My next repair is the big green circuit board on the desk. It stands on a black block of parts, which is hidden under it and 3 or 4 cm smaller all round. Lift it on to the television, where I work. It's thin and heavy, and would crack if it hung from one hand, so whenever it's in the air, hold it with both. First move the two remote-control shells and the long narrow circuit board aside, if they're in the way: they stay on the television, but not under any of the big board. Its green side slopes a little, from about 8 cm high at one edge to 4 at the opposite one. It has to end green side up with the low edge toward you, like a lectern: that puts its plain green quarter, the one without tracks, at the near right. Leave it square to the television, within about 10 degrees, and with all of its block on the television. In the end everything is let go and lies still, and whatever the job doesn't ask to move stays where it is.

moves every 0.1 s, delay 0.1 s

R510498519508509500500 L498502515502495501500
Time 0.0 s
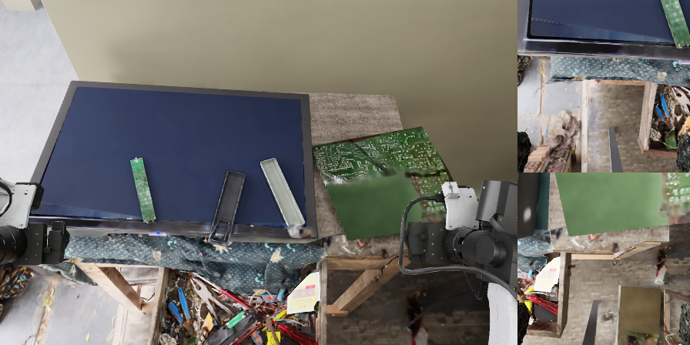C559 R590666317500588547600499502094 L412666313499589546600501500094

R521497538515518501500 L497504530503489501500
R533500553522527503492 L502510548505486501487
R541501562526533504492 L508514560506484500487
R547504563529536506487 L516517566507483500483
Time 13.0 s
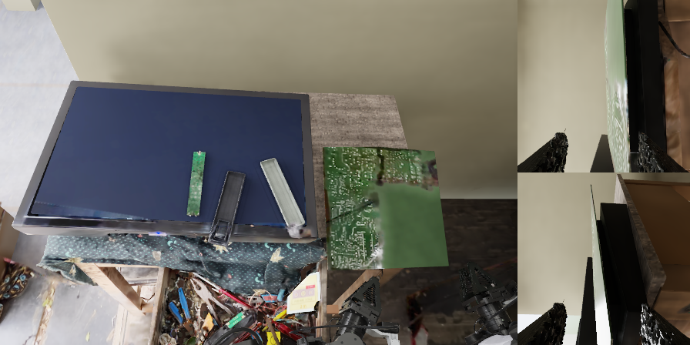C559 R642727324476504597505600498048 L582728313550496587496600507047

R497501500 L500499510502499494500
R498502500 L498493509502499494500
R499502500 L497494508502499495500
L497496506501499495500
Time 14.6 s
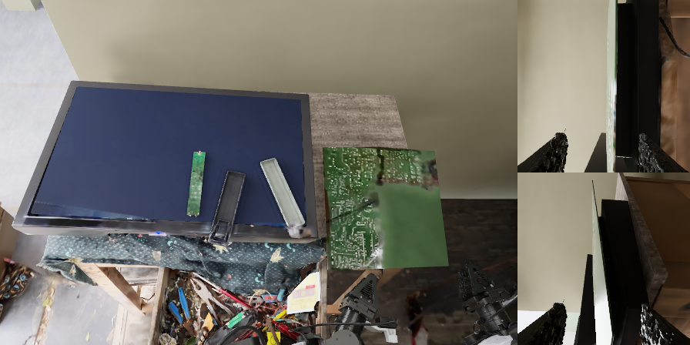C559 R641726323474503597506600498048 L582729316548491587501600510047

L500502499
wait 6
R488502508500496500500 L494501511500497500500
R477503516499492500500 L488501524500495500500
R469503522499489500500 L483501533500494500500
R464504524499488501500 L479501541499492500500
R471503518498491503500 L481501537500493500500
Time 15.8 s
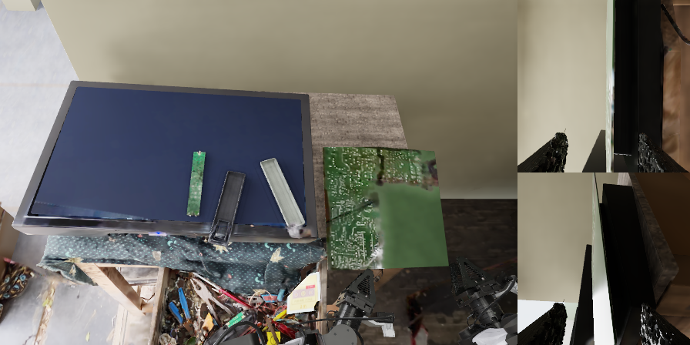C559 R636726327469503595508600499048 L581729319547491588501600510047

R478503513498494503500 L486498528500495499500
R488503506498497503500 L493497514500497499500
R495502503498499503500 L498497505
R498502501498500503500 L500497501
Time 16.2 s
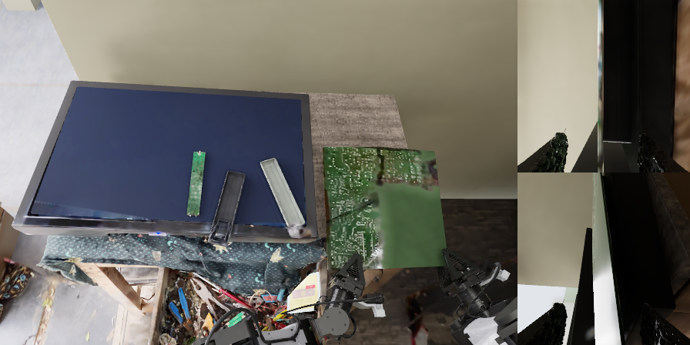C559 R628727332460503591508600500048 L575730329541492591499600509047

R499502500498500503500 L500497501
R499502500498500503500 L500497501
R499502500498500503500 L500497501
L500497501
L500497501
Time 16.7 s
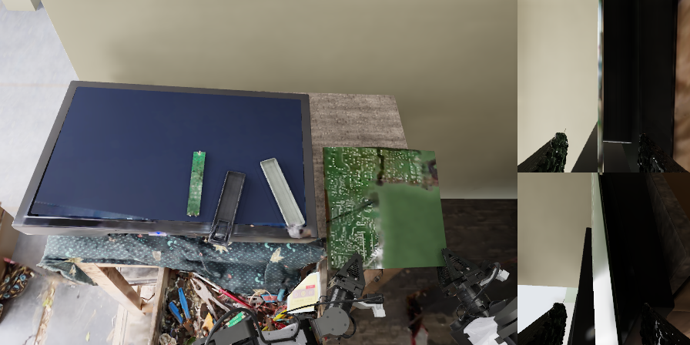C559 R628727332459504591507600499048 L575730329541492591499600509047

L500497501
L500497501
R500498501 L500497501
R500497501 L500497501
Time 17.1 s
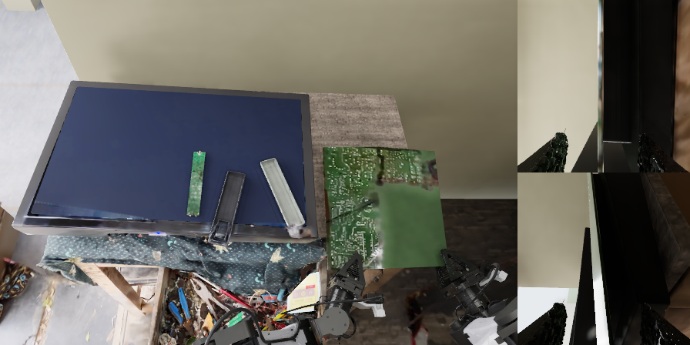C559 R628728332459504591505600498048 L575730329541492591499600509047

R500497501 L500497501
R501497500
R501497500
R501497500
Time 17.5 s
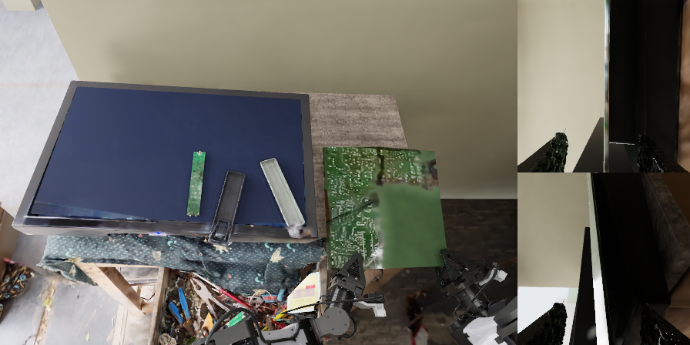C559 R627728332459504591505600497048 L575729329541491591500600510047

R501497500
R501497500
R501497500
hold
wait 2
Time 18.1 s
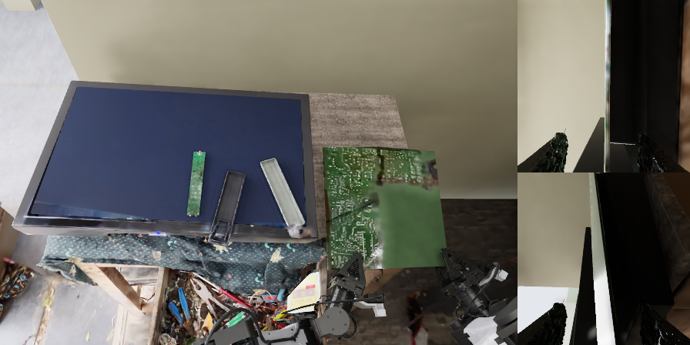C559 R628727332459504591505600498048 L575729329541491591500600510047

hold
R501501500500501499460 L500500500500500500460
R501501499500500499460 L500500499500500500460
R501501500500500500472 L500500499500500500474
R501500500500500500492 L500500499
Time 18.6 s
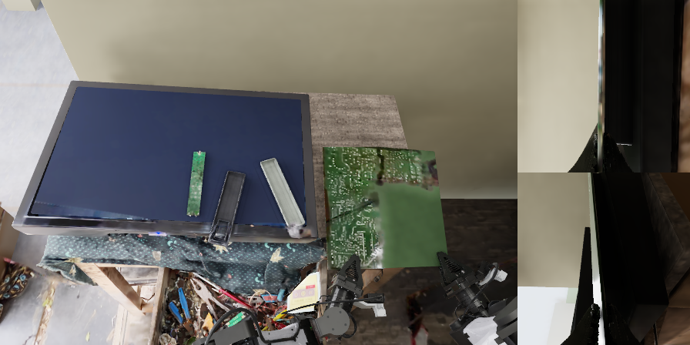C559 R627728332459504591506600498007 L575729329541491591501600509004

R501500501501500500495 L501501499
R501500500500500500495 L500502499
R500500500501500500495 L501500499
R500500500 L501498499501500501498
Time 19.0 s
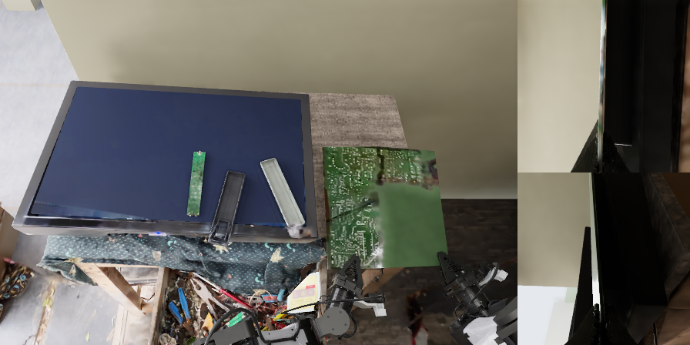C559 R627727332459504591507600498005 L575729329540491591502600509002

R500485501502499497496 L501468498504501495498
R501471501504498495496 L502439498507501491498
R502447502505499497496 L501413498507501491498
R504425502505500499496 L501388497507501492498
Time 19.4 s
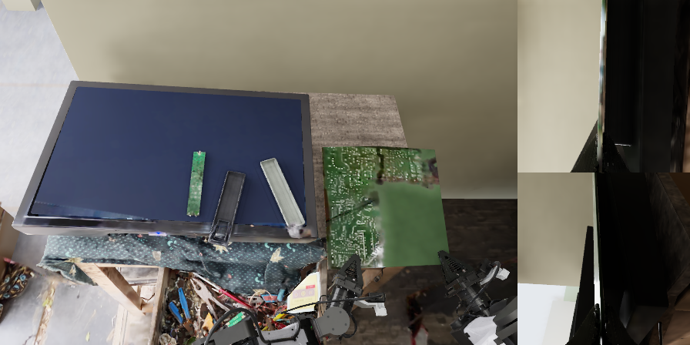C559 R627724332459503591508600500004 L575727329540490591505599509003

R505403502507503500500 L499363496507502494498
R507388502508506502500 L496346495508502494498
R489393505511508501500 L473345495510502491498
R472402509514509500498 L451350495511503487498
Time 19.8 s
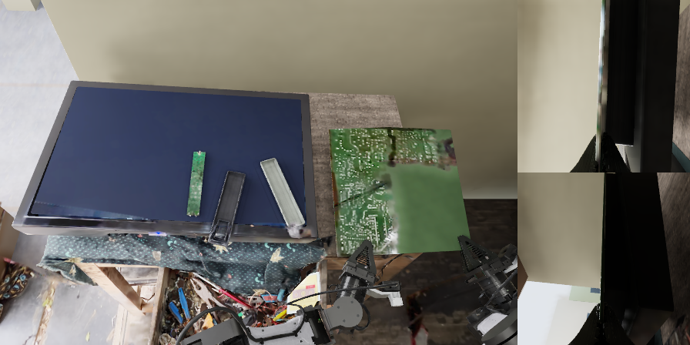C559 R627697332459498591508600505003 L575701330539488591508599509003

R447433514513511497498 L423380499511504486498
R433457518511513495498 L407402502512505484498
R426469518512515495498 L399424502513506483498
R426471518513517494498 L399436501513507482498
